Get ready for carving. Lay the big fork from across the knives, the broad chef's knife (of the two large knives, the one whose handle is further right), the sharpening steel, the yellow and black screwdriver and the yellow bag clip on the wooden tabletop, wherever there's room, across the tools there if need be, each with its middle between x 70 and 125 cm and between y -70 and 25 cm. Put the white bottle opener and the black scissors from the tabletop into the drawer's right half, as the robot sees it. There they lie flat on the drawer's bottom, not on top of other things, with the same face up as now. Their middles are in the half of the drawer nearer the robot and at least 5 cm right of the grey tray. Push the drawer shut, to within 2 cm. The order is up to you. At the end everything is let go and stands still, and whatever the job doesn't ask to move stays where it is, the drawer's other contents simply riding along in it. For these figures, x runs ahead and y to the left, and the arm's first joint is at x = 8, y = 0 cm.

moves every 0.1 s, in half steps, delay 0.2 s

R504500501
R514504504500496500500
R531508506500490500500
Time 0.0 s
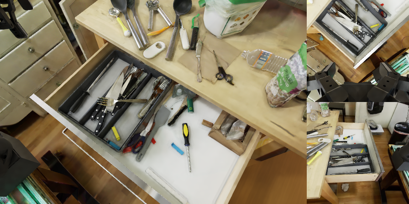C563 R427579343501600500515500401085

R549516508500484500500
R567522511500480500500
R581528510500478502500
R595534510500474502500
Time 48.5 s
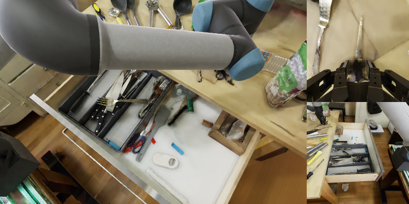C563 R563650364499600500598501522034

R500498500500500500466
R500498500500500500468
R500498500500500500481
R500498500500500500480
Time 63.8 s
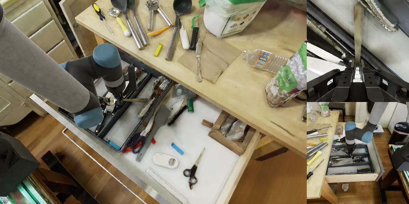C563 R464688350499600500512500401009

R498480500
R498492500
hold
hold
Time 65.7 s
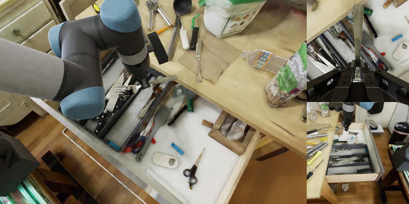C563 R492639340512599505534501406009

R582494535498464502491
R605494546500454502491
R620496557500444502491
R627500564499438504491
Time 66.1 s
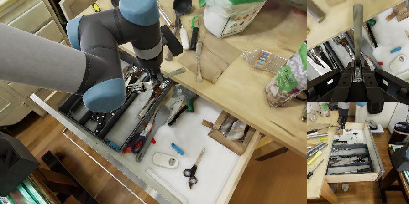C563 R503637344511599506549500413009

R628504569498434504491
R624510570500434502491
R618514569500434500491
R606518568502436500491
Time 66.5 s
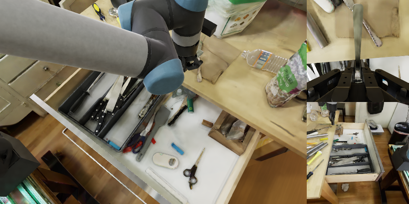C563 R527636355507599509578500438009

R593520562502440500491
R576522556502446502491
R558522548502456500491
R540520537502466500491
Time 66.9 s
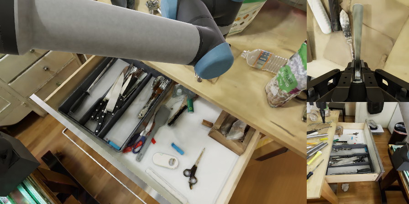C563 R547637367503599512596500473009

R521518523500480500491
R507514511500490502491
R499512506
R498510504
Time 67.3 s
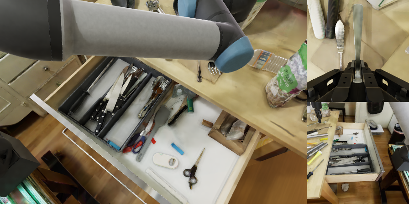C563 R554639373501599514600500492009

R498510502
R498508502
R498506502
R500504500
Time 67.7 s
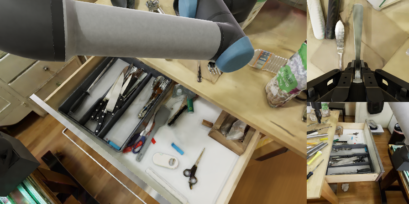C563 R554640373501599514600500493009

hold
hold
hold
hold
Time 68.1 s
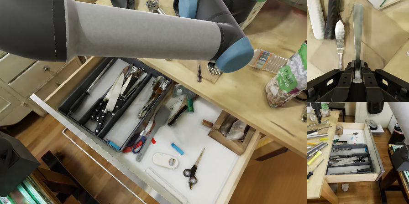C563 R554640373500599514600500493009

R500512502
R499524504
R499532504
R499532504500502500491
R499530504
R499520504
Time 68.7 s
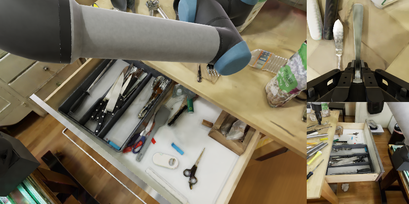C563 R554644374501599514600500493009

R498512502
R498508502
R498506500500500500514
R500504500500500500510
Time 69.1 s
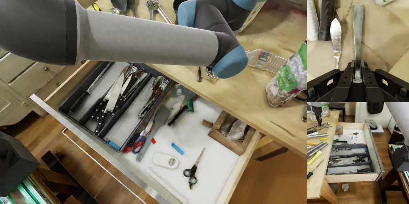C563 R554647374501599514600500493009

R500500500500500500510
hold
hold
hold
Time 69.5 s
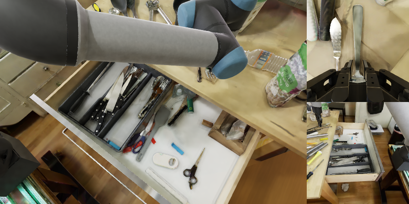C563 R554648374501599514600501493020

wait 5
R500488498
R500476498
R501466496
R501462496
R502468496
R503466494500500500508
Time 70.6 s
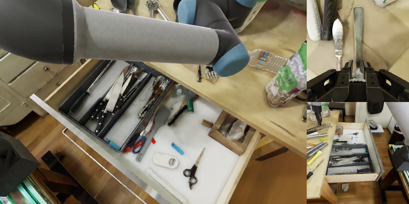C563 R554645374500599514600501493019

R503464494500500500508
R503466494500500498508
R502478496
R504488497
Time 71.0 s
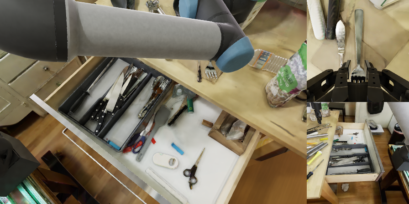C563 R554640373500599514600501493027

R502492498
R502492498
R502494498
R502494498
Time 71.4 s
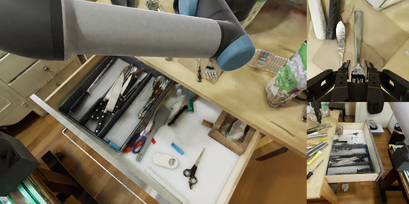C563 R554639373500599514600501493028

R502494498
R500496498
hold
hold
hold
